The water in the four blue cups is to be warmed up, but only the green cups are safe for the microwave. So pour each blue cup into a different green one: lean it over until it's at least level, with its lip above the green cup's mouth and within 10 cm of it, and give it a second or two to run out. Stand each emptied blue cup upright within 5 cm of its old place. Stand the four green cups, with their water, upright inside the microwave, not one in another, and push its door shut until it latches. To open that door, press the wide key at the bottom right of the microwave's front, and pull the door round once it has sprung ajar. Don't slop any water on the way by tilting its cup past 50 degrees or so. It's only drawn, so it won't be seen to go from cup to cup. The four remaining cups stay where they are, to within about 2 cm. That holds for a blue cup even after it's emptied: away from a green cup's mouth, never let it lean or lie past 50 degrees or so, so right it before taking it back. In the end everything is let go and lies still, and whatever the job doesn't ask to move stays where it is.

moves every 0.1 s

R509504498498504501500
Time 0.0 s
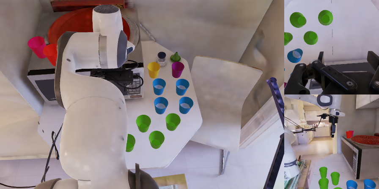C557 R470676372495599490400494495088e480596260

R517509495497509501500
R533517492494517503500
R545524490492523504500
R554532492490528505500
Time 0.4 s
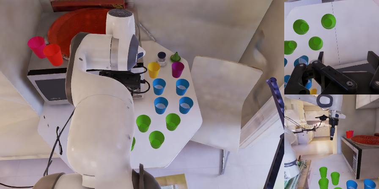C557 R479681370491599486401493510088e480596262

R557537495489531506500
R556543503489533506500
R555548510489534506500
R554553522489535506500
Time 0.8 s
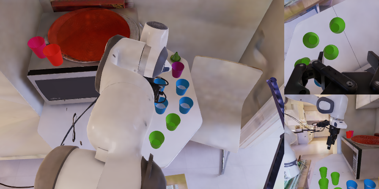C557 R497694369481596479409491541088e482595272

R554557531489535506500
R552559542489533506500
R551562549489531505500
R548563556489529504500
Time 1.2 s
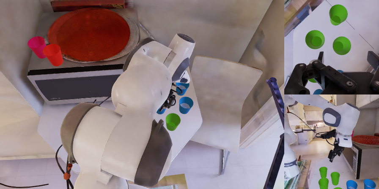C557 R511711377468592478428491568088e486598293

R545564561490527504500
R542565564491525503500
R541564566491524503500
R537559562492522503500
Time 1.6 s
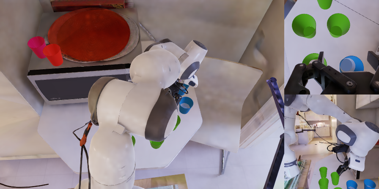C557 R522730392460589479447496584088e493610317

R534553557493519503500
R526539545494515503500
R519526536495512503500
R510511525497508503500
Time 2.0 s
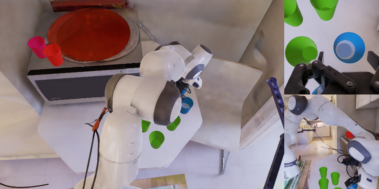C557 R530744403457588480459500591088e498623332

R504500517498505503500
R501494511499503503500
R499492507500503503500
R499493505500503503500
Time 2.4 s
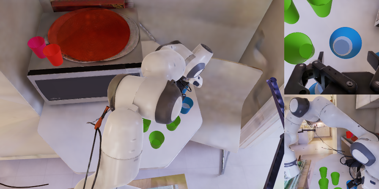C557 R531745405457588480460501592088e499626334

R498494504499503503500
R499495503499502503500
R500497503
hold
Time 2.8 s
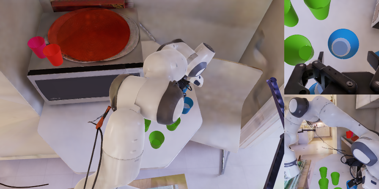C557 R530743406454587481462500592088e500627334

hold
R499502500
hold
hold
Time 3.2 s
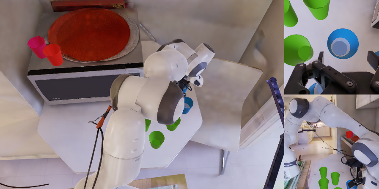C557 R530743407453586480462500593088e501627334

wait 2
R499509499
R498519498
R495531498
R494540498
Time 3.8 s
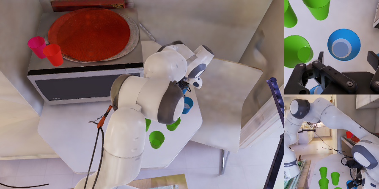C557 R529747406452585479462501593088e501629335

R490537497
R486530495503500498500
R483520492503499498500
R481513490503499498500
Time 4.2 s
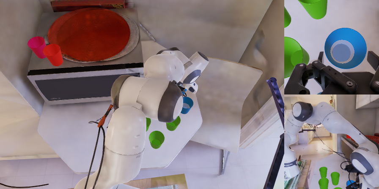C557 R525756405452585479463502593088e501632337

R486507492503499498500
R491503493504499498500
R496499494504499498460
R498497495504499498460
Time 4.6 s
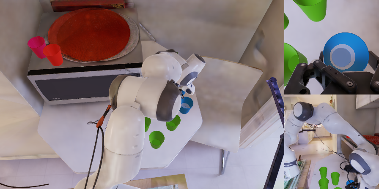C557 R523758404452585478463503593085e500632338

R499497495504499498460
R499498495504499498460
R497498494503499499460
R496499494501499499460
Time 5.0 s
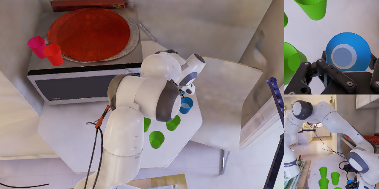C557 R523757404453586481463500593077e499629336

R497500495
R499501497
R501502498
R503502499
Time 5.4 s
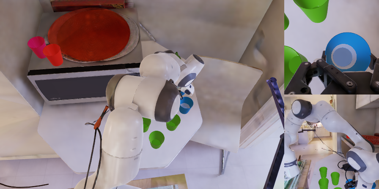C557 R522757403454587481462500593077e498628335

R505487501
R506471502
R505448500
R502429497
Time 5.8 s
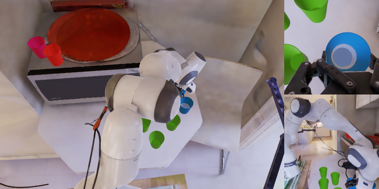C557 R523753404454587483463498593077e498626334

R494418481497499497490
R488415466495500493490
R476433442494501488490
R466451424493501484490
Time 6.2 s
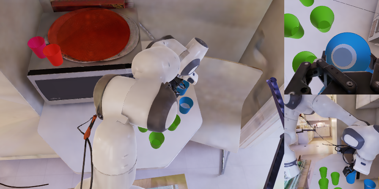C557 R520729398460590482461501592077e492612320

R460476411494501481490
R459493407495501479490
R459502405497502478490
R461505406498502478490
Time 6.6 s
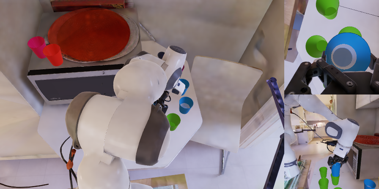C557 R509726372478594475462515591077e485599296

R466503416499502479490
R470500426501502480490
R479497445502502484490
R487496461502502487490
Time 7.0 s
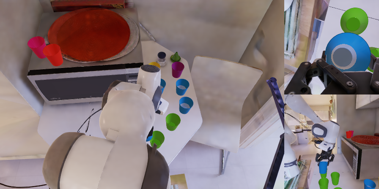C557 R498729350493596473464523591077e483595274

R497494480502502491490
R504494493502502493490
R509494502502502494490
R511495505501502495490
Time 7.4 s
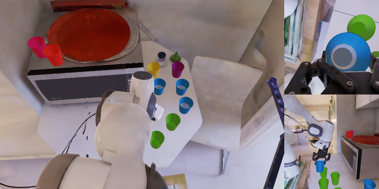C557 R495729345495597475465522591077e482595265

R511495506500502495490
R511495507500502495490
R510495507500502496490
R508495506500501497490
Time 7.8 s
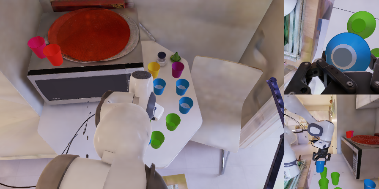C557 R496728346498597475467523591077e482595265

R506496504
R504498502
hold
hold
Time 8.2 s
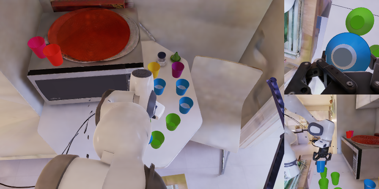C557 R498727347499597476468522592077e482595265

hold
R500501498
hold
hold
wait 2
